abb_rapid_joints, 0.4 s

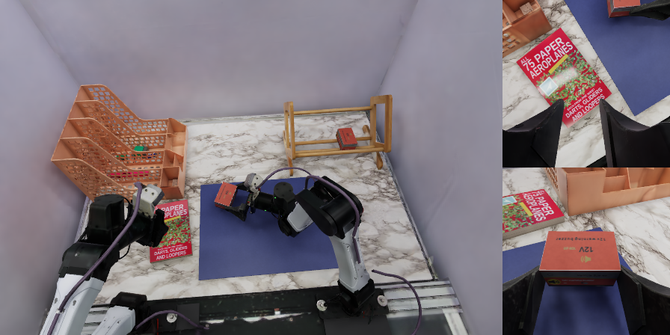R joints 32 122 41 80 -36 -6, 347 25 68, 38 93 -2, 92 -38 8, 82. L joints -12 42 46 -45 16 12, 211 228 187, 66 -40 -64, -51 -86 2, 42. Camera -127 -18 934, 56 -2 -83, -7 -100 -2
T_ROB_R: MoveAbsJ [31.8,122.0,40.9,79.8,-35.8,-5.9], vmax, fine, tool0;
T_ROB_R: g_MoveTo 81.7;
T_ROB_L: MoveAbsJ [-11.8,42.1,45.8,-44.6,16.0,11.8], vmax, fine, tool0;
T_ROB_L: g_MoveTo 42.1;

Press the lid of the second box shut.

T_ROB_R: MoveAbsJ [31.8,125.3,41.7,76.4,-37.4,-6.4], vmax, fine, tool0;
T_ROB_R: g_MoveTo 88.4;
T_ROB_L: MoveAbsJ [-14.0,37.2,45.6,-44.2,13.1,9.3], vmax, fine, tool0;
